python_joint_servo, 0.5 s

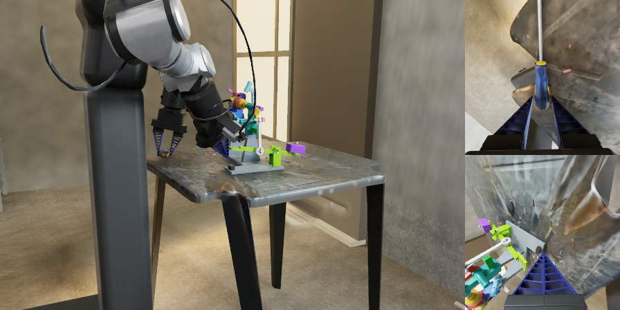R joints 6 -52 49 -131 3 49 53, 219 -128 69, 49 25 -83, -82 -17 -54, 0. L joints -33 59 -72 -116 51 73 -43, 135 220 19, -19 7 -98, 87 -45 -20, 39. Camera -218 -1180 325, 39 90 -22, 92 -40 0
right.servo_j([0.113, -0.907, 0.856, -2.291, 0.045, 0.857, 0.922])
right.gripper.move(0.000)
left.servo_j([-0.574, 1.025, -1.262, -2.032, 0.895, 1.277, -0.745])
left.gripper.move(0.039)

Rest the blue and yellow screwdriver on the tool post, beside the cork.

right.servo_j([0.031, -0.901, 0.900, -2.341, 0.041, 0.939, 0.830])
left.servo_j([-0.594, 1.071, -1.243, -2.122, 0.925, 1.320, -0.774])
left.gripper.move(0.000)
